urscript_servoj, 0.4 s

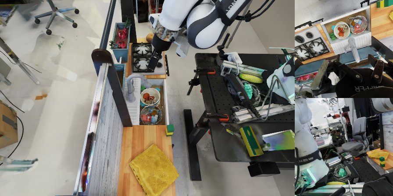R joints -13 23 7 -131 -7 169 14, 595 -51 267, 26 0 -97, 24 97 7, 86. Camera 589 478 815, 3 -54 -84, -100 -5 0
servoj([-0.2261, 0.4029, 0.1150, -2.2835, -0.1176, 2.9470, 0.2412])
rq_move(12)

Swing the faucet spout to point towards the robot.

halt
